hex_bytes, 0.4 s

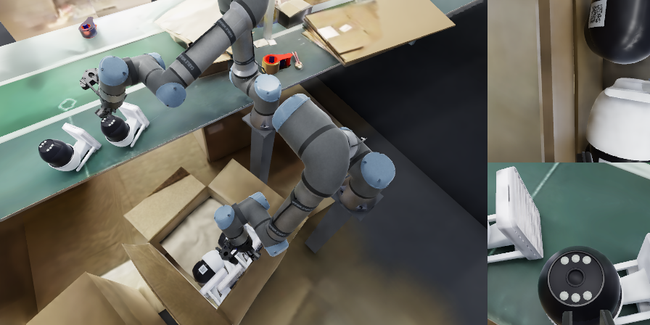R -509 744 695, -46 85 27, 50 0 87, 21. L 44 1138 237, 37 89 -28, -70 46 55, 0. Camera 995, 0 85 53, 100 0 0

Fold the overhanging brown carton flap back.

800800800800800800C0680455E84666580B7FBFFF
